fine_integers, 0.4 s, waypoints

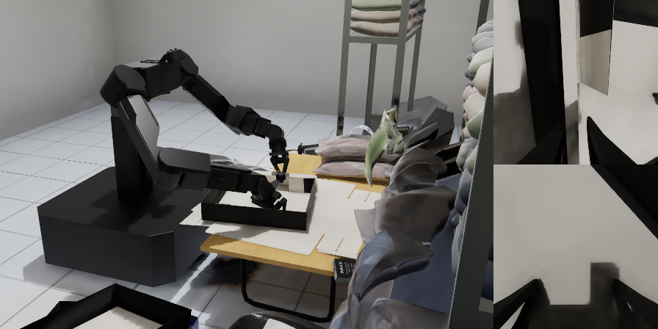R 522 -80 16, 27 50 -82, 88 -48 0, 80. L 474 157 61, 28 -35 -89, 10 -92 39, 22. Camera 1005 -1658 793, -33 88 -34, 94 35 0
52171,-7989,1591,-23565,-13951,-7374,7959,47442,15652,6149,27251,2110,3593,2210

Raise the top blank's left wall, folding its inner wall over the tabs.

51784,-7606,1103,-23564,-14175,-7123,8029,47497,15956,6445,27082,2200,3602,0
